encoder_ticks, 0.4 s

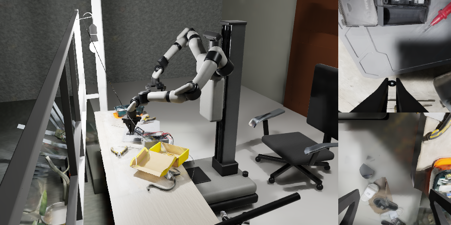R joints -62 105 -83 -131 -5 15 -54, 242 -349 139, -1 2 -100, 100 -1 -1, 89. L joints -45 17 -54 -78 -43 11 -82, 523 28 53, 4 4 -100, -82 57 -1, 9. Camera 939 1749 816, -33 -88 -34, -93 36 0
1339,3237,1100,562,1993,2220,1434,89,1531,2240,1428,1160,1564,2177,1119,9

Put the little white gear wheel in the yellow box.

1339,3237,1100,562,1993,2220,1434,89,1488,2352,1407,1001,1625,2212,1077,4
